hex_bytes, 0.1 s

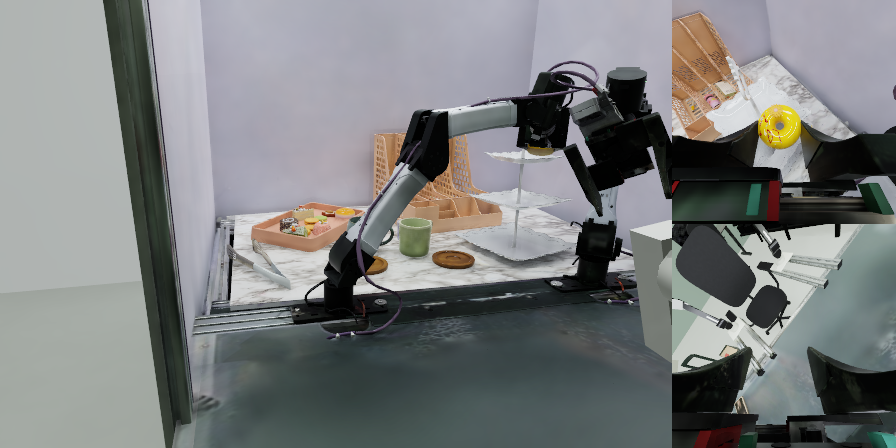R 449 181 699, -40 34 -85, -73 45 52, 88. L 531 177 1224, 41 25 88, 91 -1 -42, 60. Camera 478, 0 30 95, 100 0 0

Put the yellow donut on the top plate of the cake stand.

8008008008008008000008057FC7FE8008008002CD
